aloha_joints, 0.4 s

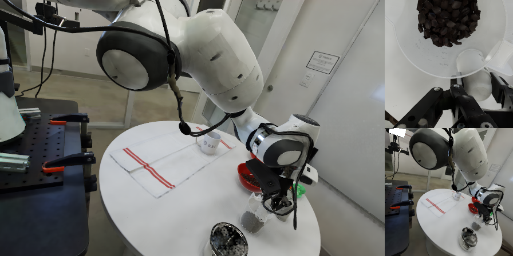R joints -39 85 31 -49 -41 136 5, 743 -304 53, 17 -4 -98, 24 97 0, 38. Camera 157 -518 494, 55 72 -42, 83 -47 28
[-0.674, 1.482, 0.534, -0.851, -0.710, 2.381, 0.095, 0.44]

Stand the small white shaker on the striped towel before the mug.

[-0.679, 1.470, 0.534, -0.865, -0.711, 2.382, 0.098, 0.00]
